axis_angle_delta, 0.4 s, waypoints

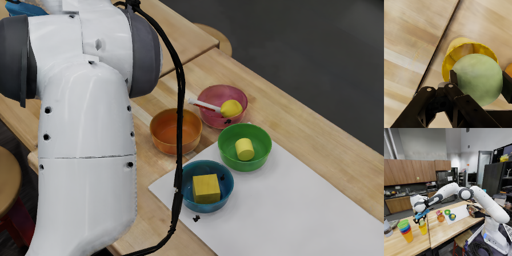R 485 573 171, -1 0 -100, -25 97 0, 54. Camera -161 -266 965, 56 42 -71, 60 -80 0

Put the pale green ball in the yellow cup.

position: 0.2 0.0 -2.0; rotation: 0.86 -0.41 0.29 0.4; gripper: 1.3
